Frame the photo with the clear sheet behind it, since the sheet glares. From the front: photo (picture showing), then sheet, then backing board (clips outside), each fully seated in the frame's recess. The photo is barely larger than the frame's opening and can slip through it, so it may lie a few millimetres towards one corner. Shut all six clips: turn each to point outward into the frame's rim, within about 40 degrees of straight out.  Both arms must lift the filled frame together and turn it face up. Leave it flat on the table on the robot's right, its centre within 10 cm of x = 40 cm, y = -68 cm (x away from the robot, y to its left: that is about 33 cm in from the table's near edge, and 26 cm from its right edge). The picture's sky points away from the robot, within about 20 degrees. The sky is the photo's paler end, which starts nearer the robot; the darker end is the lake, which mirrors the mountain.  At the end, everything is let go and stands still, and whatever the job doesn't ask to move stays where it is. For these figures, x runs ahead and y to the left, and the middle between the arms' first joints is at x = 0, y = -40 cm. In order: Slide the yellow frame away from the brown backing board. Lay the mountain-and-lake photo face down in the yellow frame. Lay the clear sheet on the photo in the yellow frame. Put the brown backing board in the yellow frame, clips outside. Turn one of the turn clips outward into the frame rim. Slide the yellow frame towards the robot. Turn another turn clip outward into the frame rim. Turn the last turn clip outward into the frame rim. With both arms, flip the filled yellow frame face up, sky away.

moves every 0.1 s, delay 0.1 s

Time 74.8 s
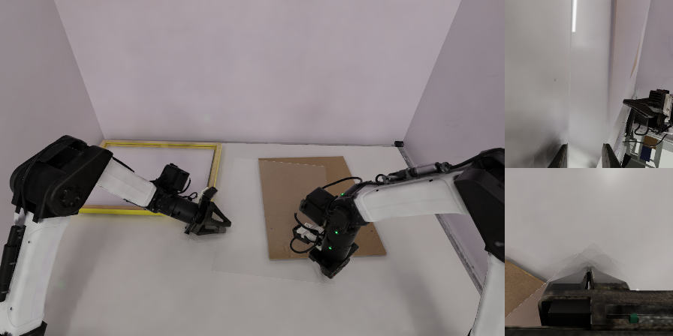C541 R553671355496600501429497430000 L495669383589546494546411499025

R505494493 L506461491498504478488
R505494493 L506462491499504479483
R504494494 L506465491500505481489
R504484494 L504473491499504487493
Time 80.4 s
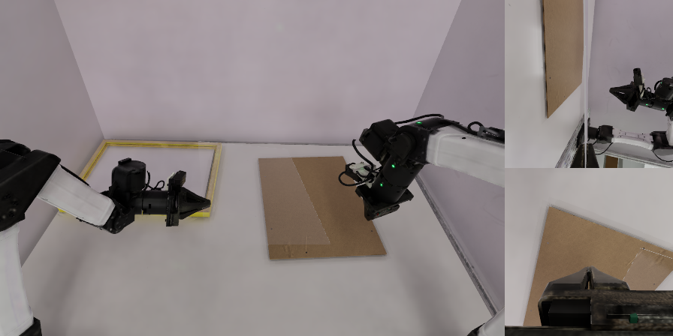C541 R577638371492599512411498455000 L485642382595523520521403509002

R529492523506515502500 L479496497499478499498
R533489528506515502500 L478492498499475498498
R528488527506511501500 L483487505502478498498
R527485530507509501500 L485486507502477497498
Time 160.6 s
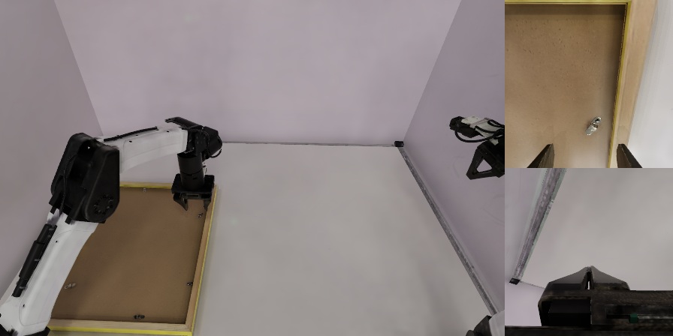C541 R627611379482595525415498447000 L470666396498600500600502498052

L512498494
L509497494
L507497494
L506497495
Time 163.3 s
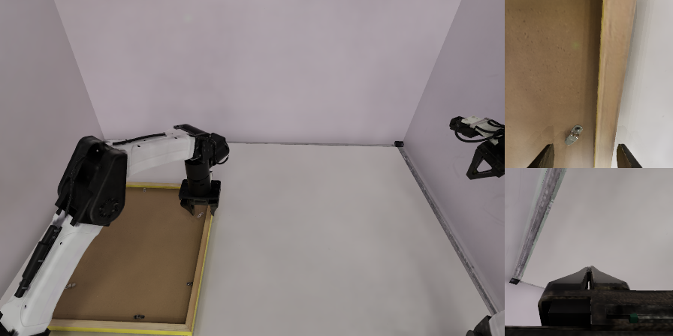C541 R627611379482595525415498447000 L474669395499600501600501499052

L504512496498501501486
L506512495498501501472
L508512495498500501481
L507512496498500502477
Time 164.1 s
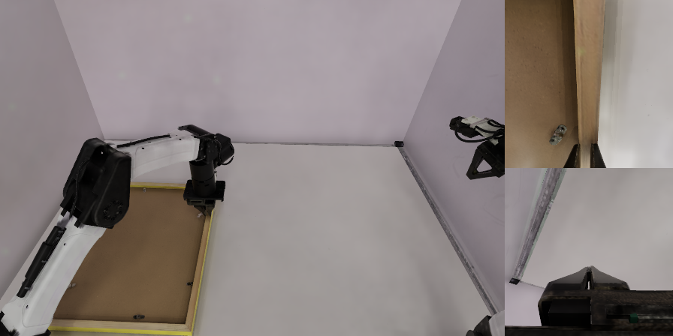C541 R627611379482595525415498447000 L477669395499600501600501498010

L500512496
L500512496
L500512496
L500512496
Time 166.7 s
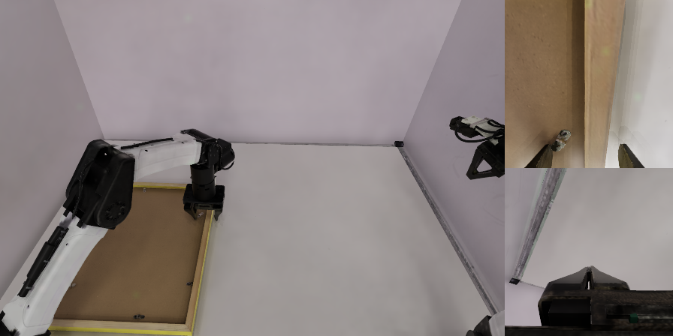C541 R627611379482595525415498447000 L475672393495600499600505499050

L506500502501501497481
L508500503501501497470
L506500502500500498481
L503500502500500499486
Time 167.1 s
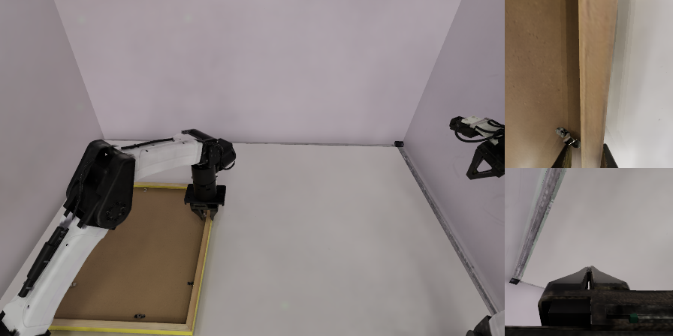C541 R627611379482595525415498447000 L477672393497600499600503499024

L502500503500501499487
L502500503500502499487
L501501503
L501501503
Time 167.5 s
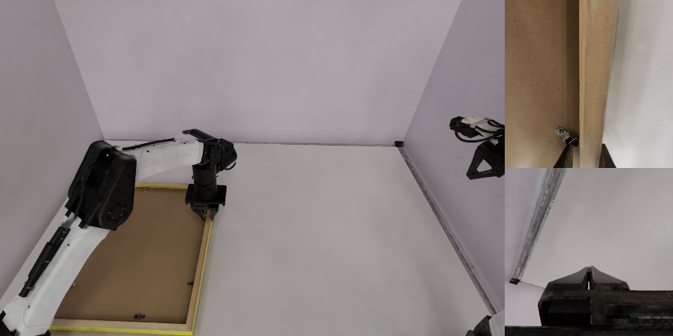C541 R627611379482595525415498447000 L477672393497600499600503500018

L499502502500501499494
L500502502500501499494
L501502501500501499495
L500502502500501500504
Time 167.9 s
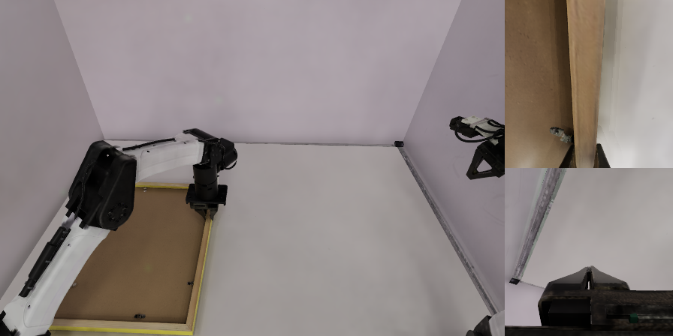C541 R627611379482595525415498447000 L478672393497600499600503499015

L500501502
L500501502501500500514
L500501502501500500510
L500495501501500500508
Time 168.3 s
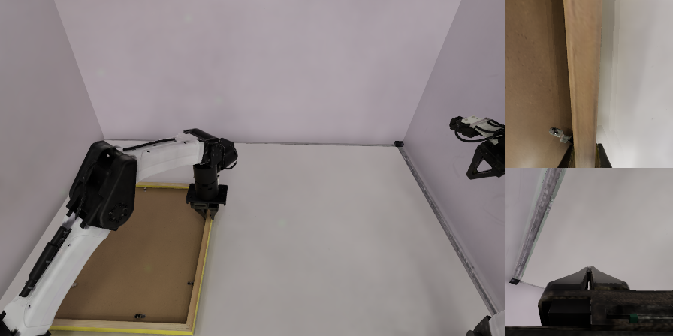C541 R627611379482595525415498447000 L478672393498600499600502498021

L497489500
L497482500
L497475500
L491473487500507501506
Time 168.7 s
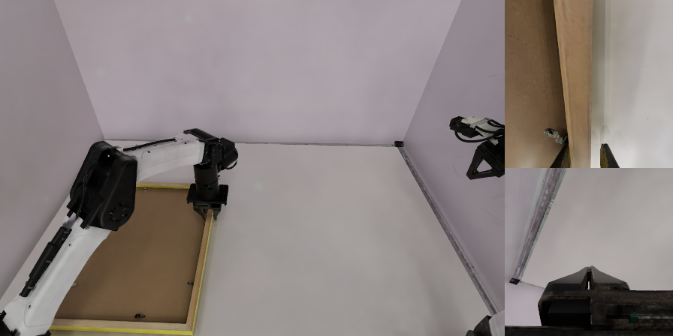C541 R627611379482595525415498447000 L479672393499600499600501497026

L484473473500515501506
L478475459500523501508
L479467457502526499500
L481466459504529498506
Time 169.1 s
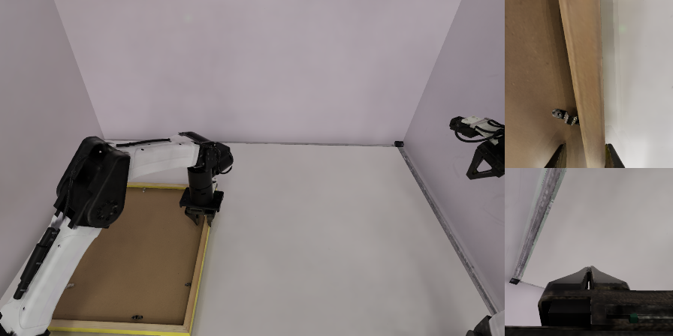C541 R627611379482595525415498447000 L474671386496600496599503485033

L483468460504530497500
L481472460504530498506
L482474462505530497500
L484476463506530497507
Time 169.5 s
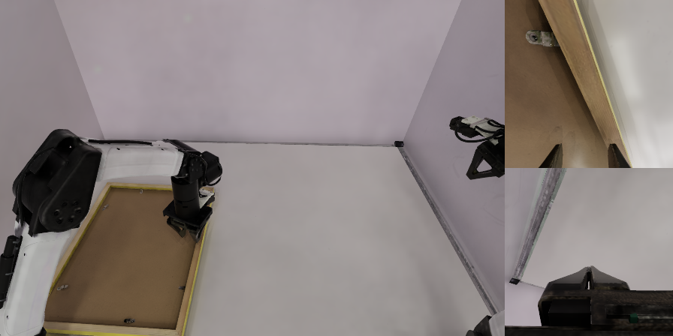C541 R627611379482595525415498447000 L468668371496600494591501458040

L484477463506530496505
L484479463505530497507
L483481463505530497500
L482484462505530497505
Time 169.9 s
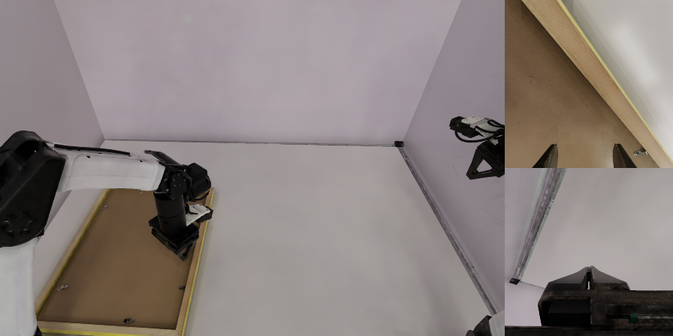C541 R627611379482595525415498447000 L464665359497600496575500434047

L481486460504530497500
L481487460504529498500
L482489461504529498500
L481491460504529498500
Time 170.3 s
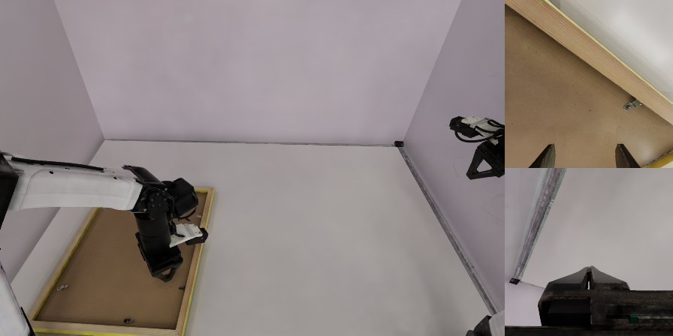C541 R627611379482595525415498447000 L459664345498600497554498416050

L480493460503529498500
L480494463503528498500
L483495468503525498500
L485497472503521499500
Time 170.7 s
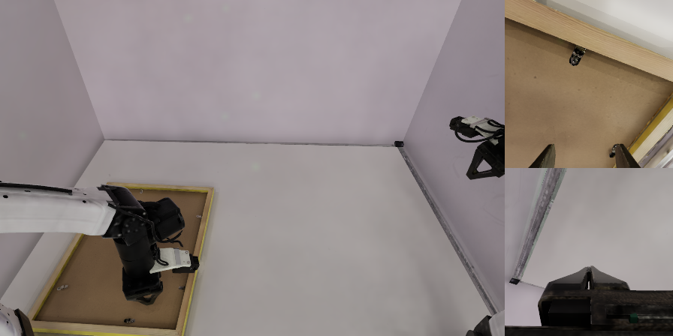C541 R627611379482595525415498447000 L454664332499600498528498404050

L489496482503514499500
L490497485502511499500
L490497488502509499500
L489497486502508500500
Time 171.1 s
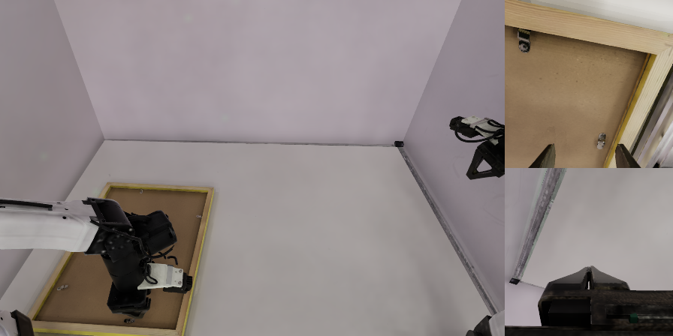C541 R627611379482595525415498447000 L452664326499600498512499401050

L490497486502508500500
L491496488502507500500
L490497489502506500500
L489498489502505500500
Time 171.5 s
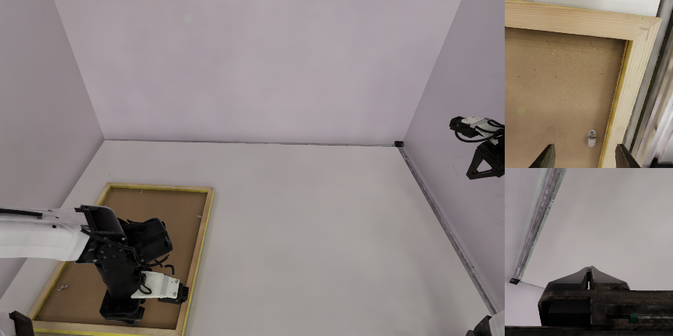C541 R627611379482595525415498447000 L451665323500600499504499400050

L489498488501505500500
L491497491501504500500
L493497494
L493497496
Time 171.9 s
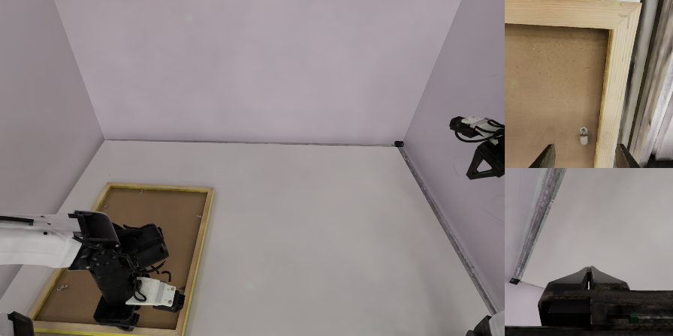C541 R627611379482595525415498447000 L450665321500600499500499400050

L493497496
L493497496
L493497496
L494497497
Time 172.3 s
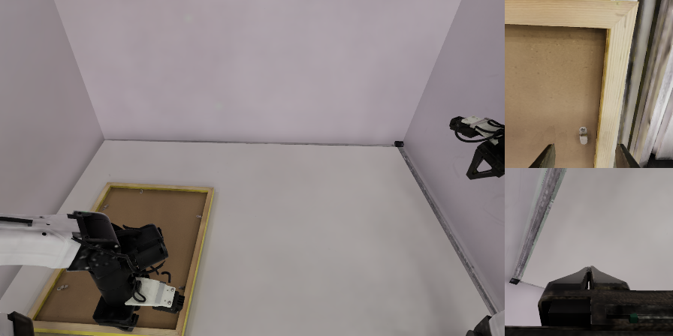C541 R627611379482595525415498447000 L450665320500600499499499400050

L495498498
L496499498
L497501498
L498500499
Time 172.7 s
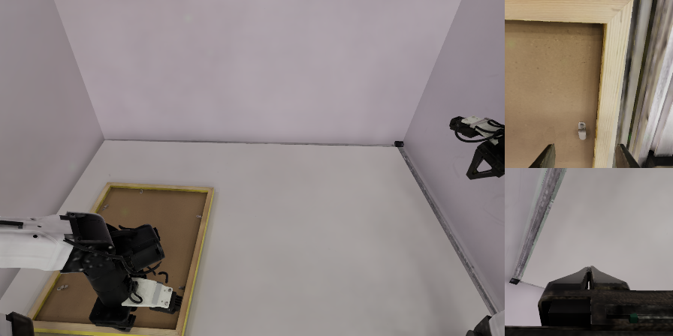C541 R627611379482595525415498447000 L449664320501600500498500400050

hold
hold
hold
hold
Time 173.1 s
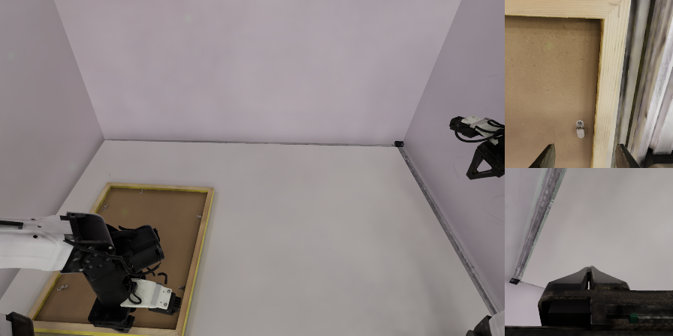C541 R627611379482595525415498447000 L449664320500600500498500400050

L492502497500501500496
L483503493500503500500
L483503493
L490505497
L497509501
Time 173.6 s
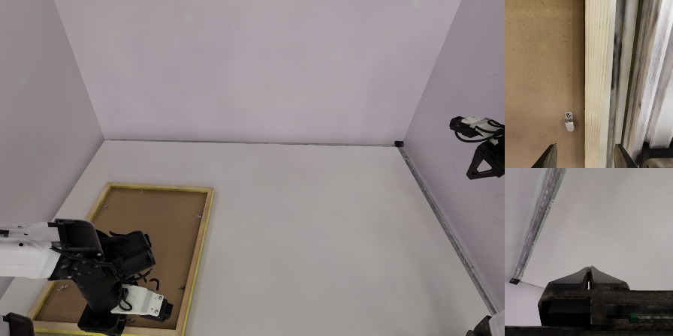C541 R627611379482595525415498447000 L445665317500600500496500400047

L499515502
L501517503
L503515505
L504513506
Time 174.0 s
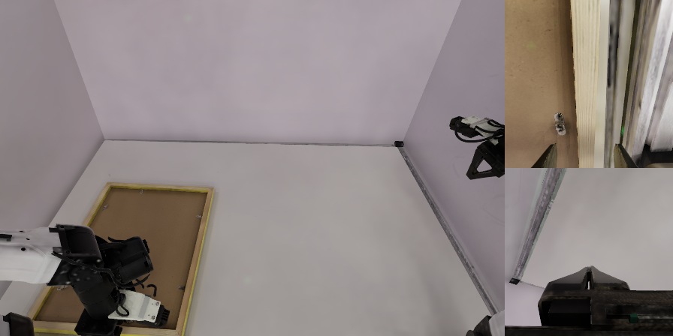C541 R627611379482595525415498447000 L443668316498600499495499400047

L505511506
L504509506
L503507505
L503504505
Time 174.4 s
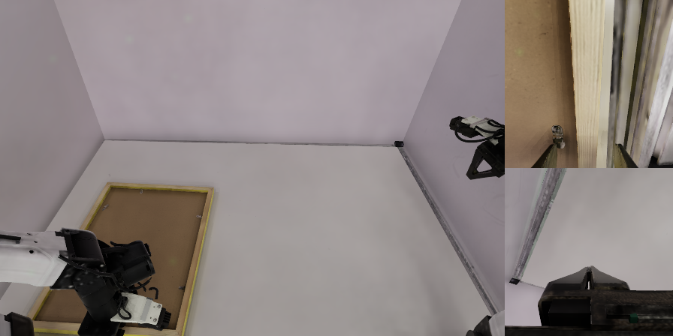C541 R627611379482595525415498447000 L444671316499600499495499400047

L502503503501500499488
L502503502501500499488
L501502500501500499479
L501502497500500499486
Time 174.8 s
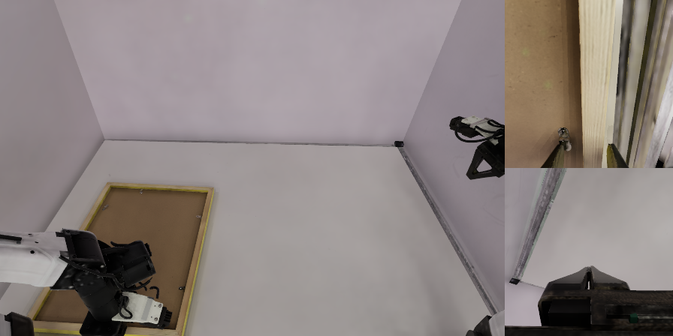C541 R627611379482595525415498447000 L444671317499600501495501400034

L500502495499500499478
L501502495499499499486
L501502497500499500491
L501502499500499500495
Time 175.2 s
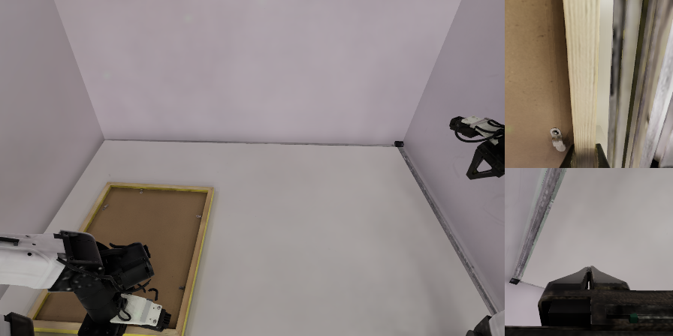C541 R627611379482595525415498447000 L444671316499600500495500400015

L501502499500499500495
L501502500500499500495
L501502500500499500504
hold
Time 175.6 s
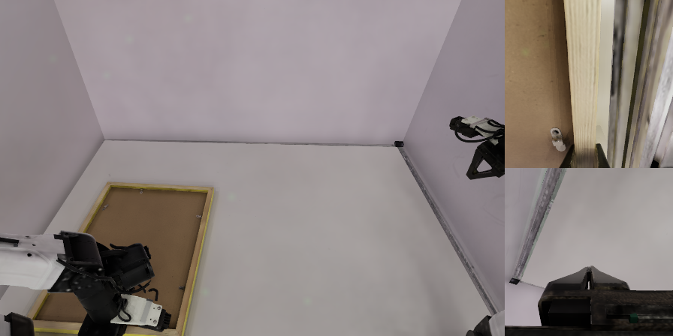C541 R627611379482595525415498447000 L444671316499600501495501400015

hold
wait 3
L501498500500500499514
L501495500500500499506
L501489500500500499505
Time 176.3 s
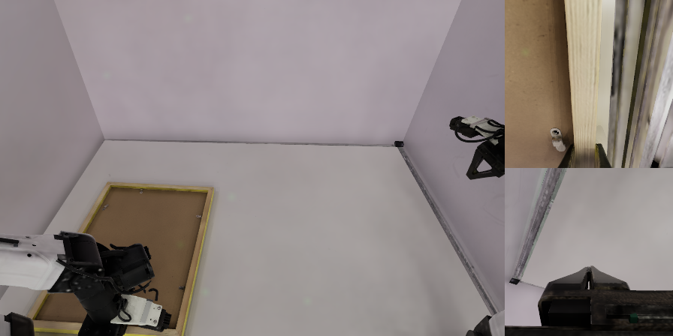C541 R627611379482595525415498447000 L443671316499600501496501400021

L501482500
L502482501
L504483502
L507488505500500499514
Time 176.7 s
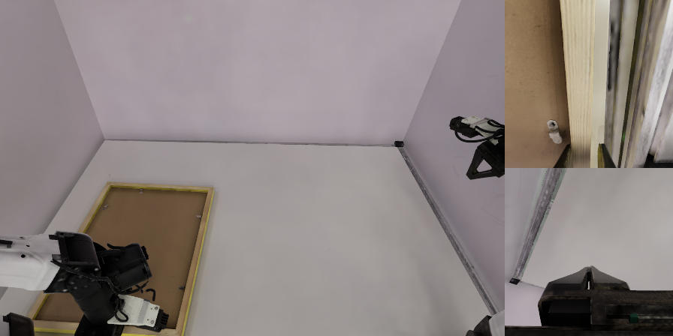C541 R627611379482595525415498447000 L442670315498600501496501400022

L508491508500500499514
L509492510501500498522
L510493511501501498514
L510497511501501497509
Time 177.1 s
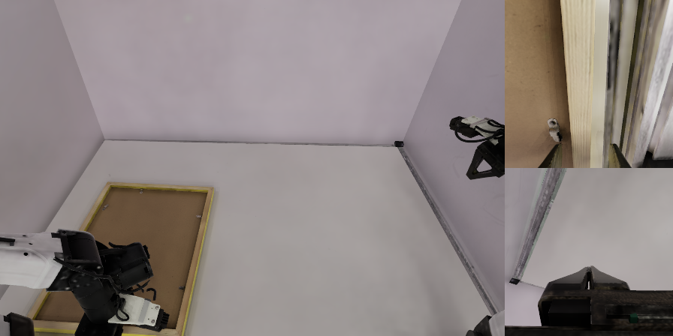C541 R627611379482595525415498447000 L442670315497600500496500400043

L509501511501501497500
L510501510502501497500
L509502508502502497500
L506503506501502497500
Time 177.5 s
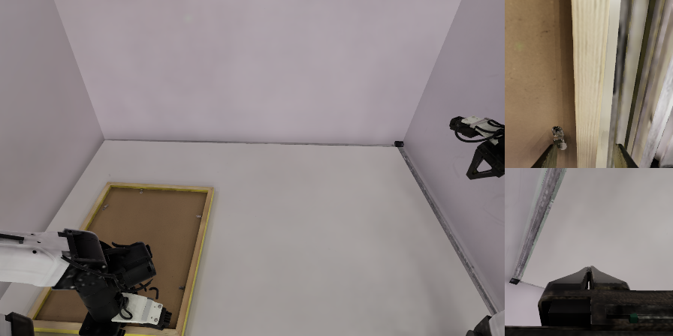C541 R627611379482595525415498447000 L443671316497600500497500400048

L504502505
L503502504
L503502504
L503501504
L503501503501502498489
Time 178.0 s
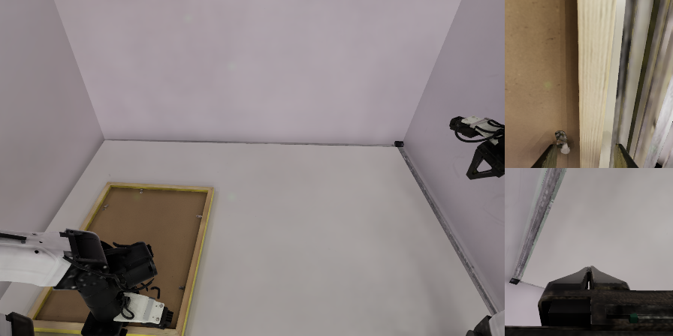C541 R627611379482595525415498447000 L444672317498600500497500400048

L503501502501502498489
L503501499500502498478
L501501495499502499485
L500501492498502499477
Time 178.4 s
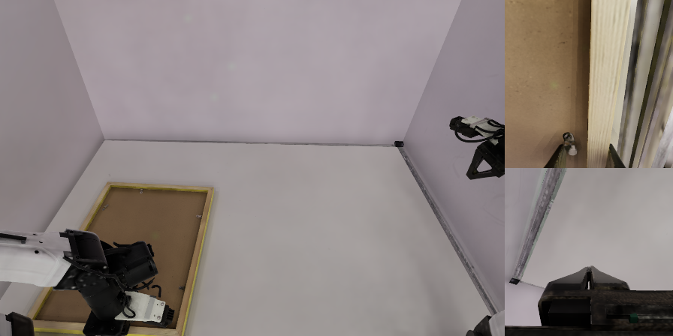C541 R627611379482595525415498447000 L444672318499600503497502400031

L500500492498502499481
L500499494499502499487
L500499497500502500495
L499499498500501500495
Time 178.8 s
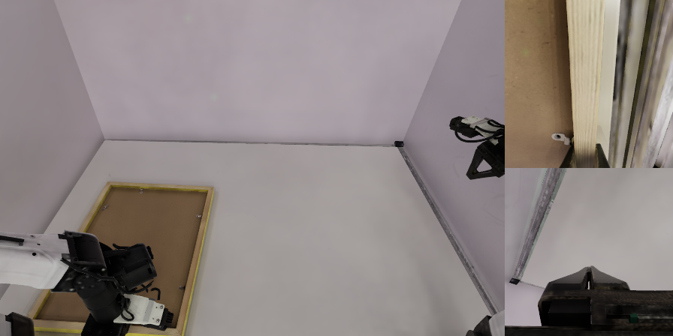C541 R627611379482595525415498447000 L445672316499600501496501400015

L499499498500501500495
L499499498500501500504
L499499498
L499499498
L500499498
L499499498
L499499498
L500498498500501500514
L499498498500501500512
L499490498500501500511
L500483501
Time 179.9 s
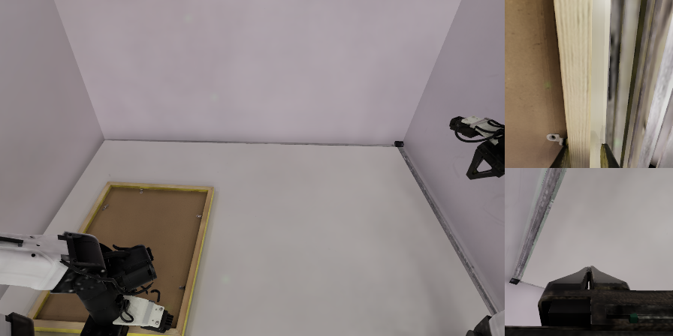C541 R627611379482595525415498447000 L445672315499600500495500400026

L500473501
L501464502
L503462503
L502465502
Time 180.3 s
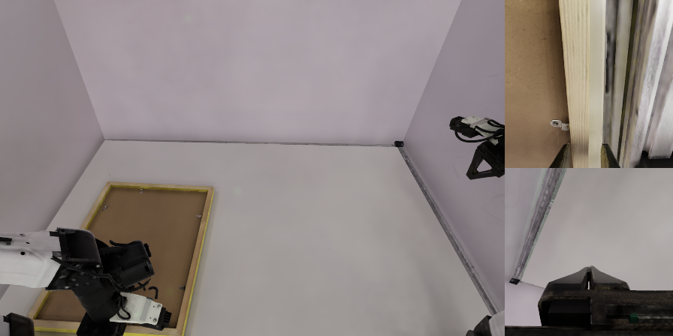C541 R627611379482595525415498447000 L445667315500600500495500400027

L485475508500496501500
L471482515500492501500
L466486519500491501500
L462490520501492501495
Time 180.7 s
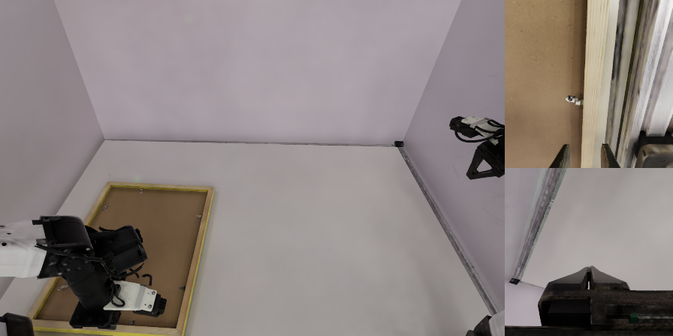C541 R627611379482595525415498447000 L441661319501600501503501400027

L459495517499495502495
L460498515499496502500
L459499515499497502495
L460500516499498501495
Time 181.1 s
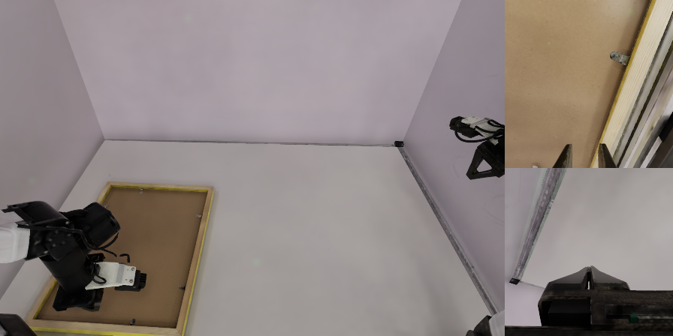C541 R627611379482595525415498447000 L430661326501600502518501402022

L462500515499498501500
L463501516499498501500
L466502517499499501500
L467502518500498500500
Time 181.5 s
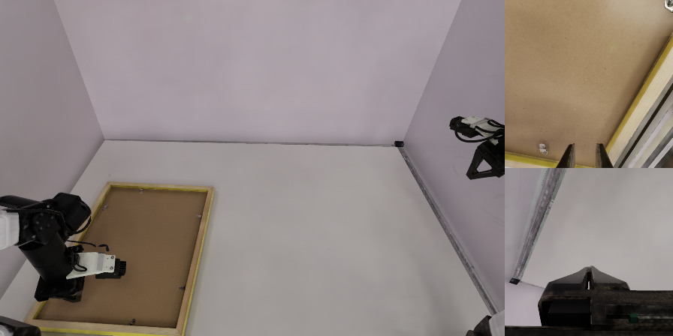C541 R627611379482595525415498447000 L417662330500600499528499404018

L477499516
L481497517503501500500
L485495517503502500500
L483495517503500500500
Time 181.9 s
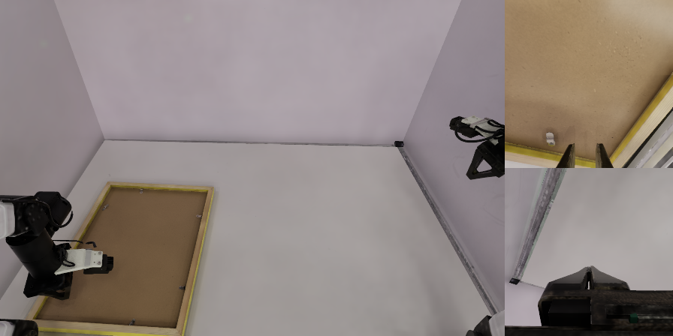C541 R627611379482595525415498447000 L410665333500600497533497405018

L484494518503500500500
L487492518504500500500
L489491517504500500500
L489491516504500501500
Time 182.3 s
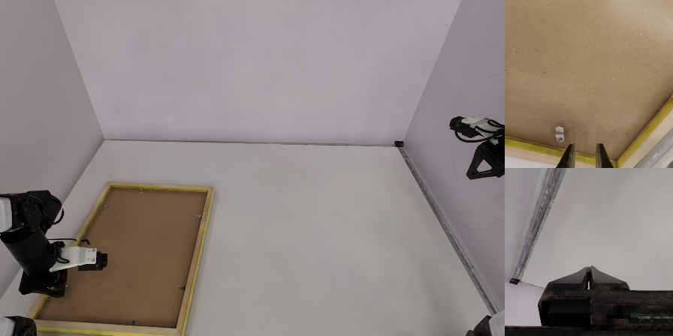C541 R627611379482595525415498447000 L406666335500600497535497406018

L489491515503500501500
L489492514
L490491513503500500500
L492491512503500501500
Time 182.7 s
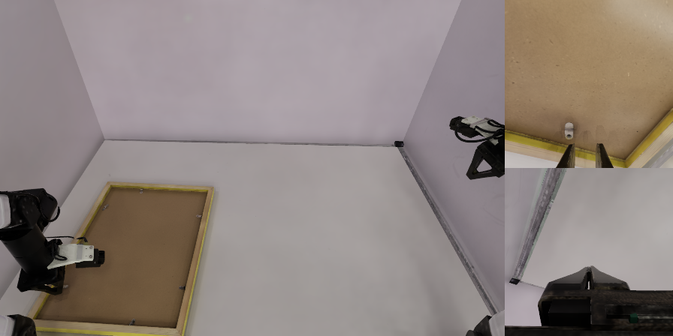C541 R627611379482595525415498447000 L403667337501600497537497407018

L494490511503501501500
L496490510503502501500
L496490509503502501500
L496490509
L496490509
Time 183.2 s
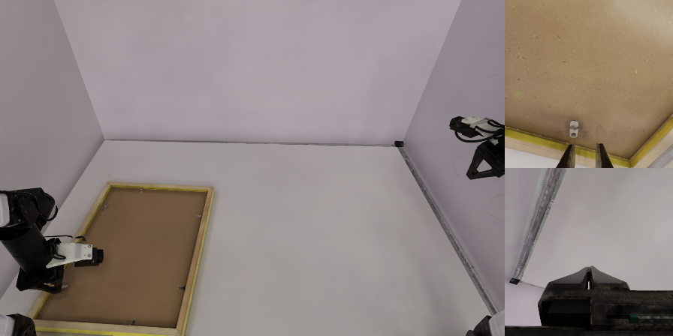C541 R627611379482595525415498447000 L403667337500600498537498407018

L497491507
L497494503
L499497498
L499498497
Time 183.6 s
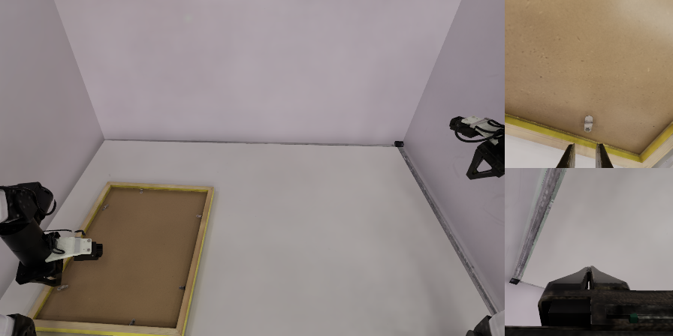C541 R627611379482595525415498447000 L402665340500600501536501407018

L500498499
hold
hold
hold
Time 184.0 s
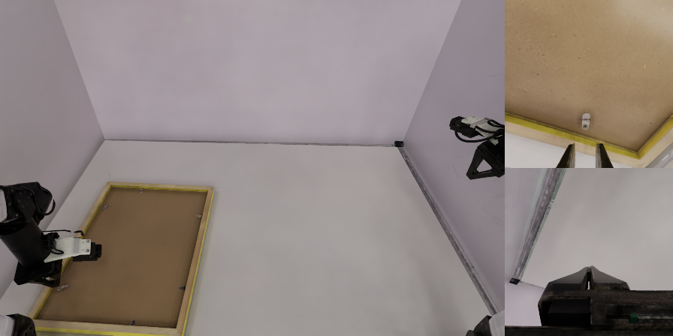C541 R627611379482595525415498447000 L402664340500600500536500407018

hold
L502500501500507500500
L504500502500514500500
L505509502500514500500
L504517501500511500500
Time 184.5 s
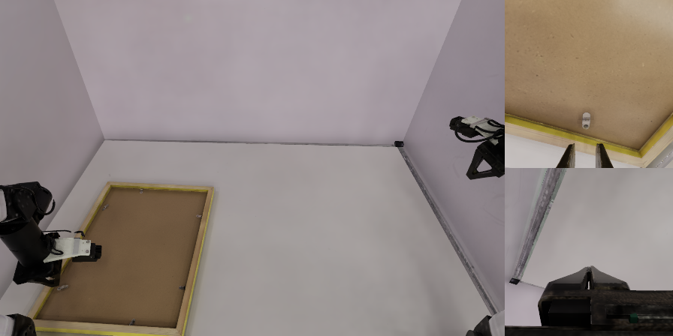C541 R627611379482595525415498447000 L402664340500600500531501405018

L503522500500506500500
L503526497499504499500
L504523495498503499500
L504518496498503499500
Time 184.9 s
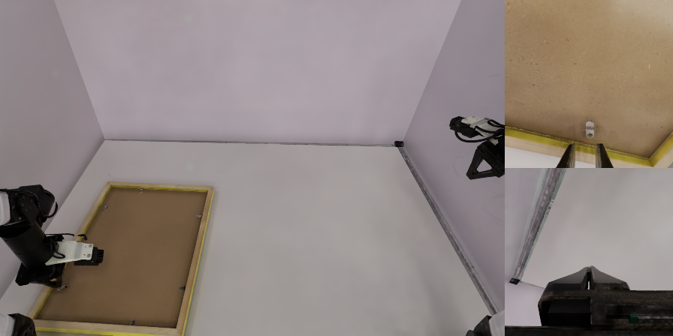C541 R627611379482595525415498447000 L402667341499600501526502404018

L504514497
L504512495
L504511493498502499487
L505510492497502499487
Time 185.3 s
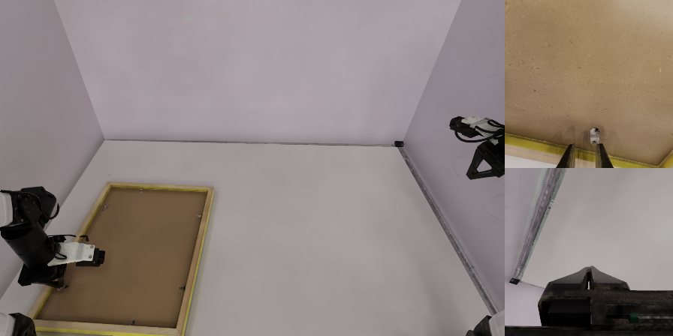C541 R627611379482595525415498447000 L402669342499600502525503403015

L505510492497502499493
L504509493497501499500
L503506496
L502503498
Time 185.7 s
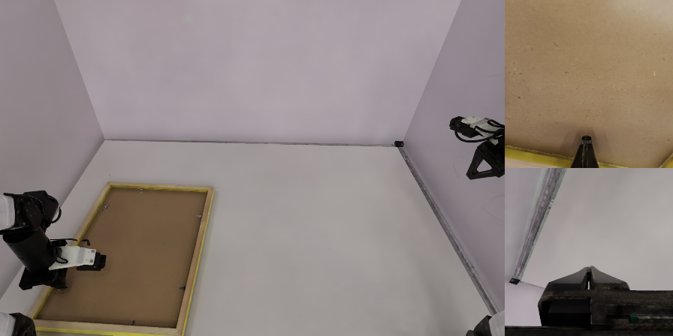C541 R627611379482595525415498447000 L402671340500600500525500403001

L502502499
L502502499
L502502499500493499500
L501502500500485499500
L501502500500478499500
L501502501500474499500
L501502501500472499500
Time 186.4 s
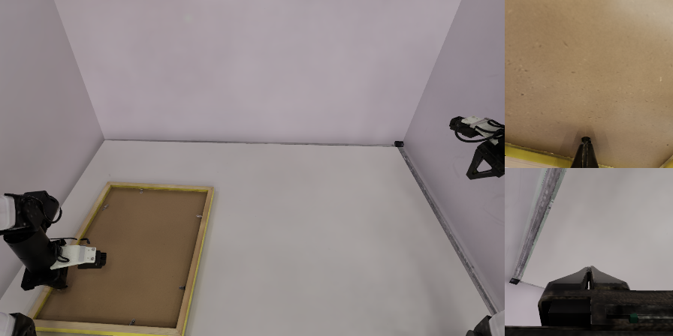C541 R627611379482595525415498447000 L402671340499600501534501406001

L501502501500471499500
L501502501500470499500
L501501501499470499500
L501502501499469499500
